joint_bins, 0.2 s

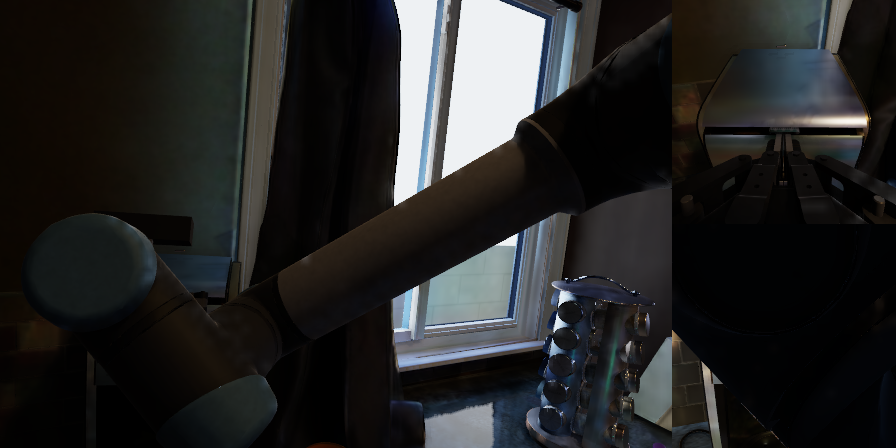R joints -126 -53 88 -169 -149 42, 549 -498 335, -22 -90 -37, -97 24 0, 1. Camera 593 74 510, -44 -89 -9, -90 44 9

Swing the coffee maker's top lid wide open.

127 122 122 139 129 127 0
